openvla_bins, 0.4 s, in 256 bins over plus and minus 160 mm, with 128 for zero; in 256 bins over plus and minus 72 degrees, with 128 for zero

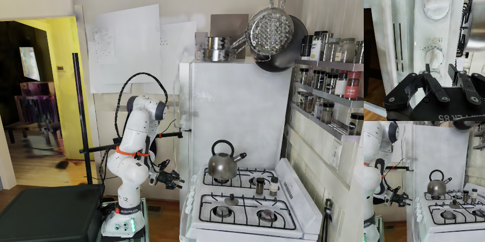R -1 410 1543, 93 37 -4, 34 -89 -31, 42. Camera 795, 0 -96 -28

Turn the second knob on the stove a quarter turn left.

done
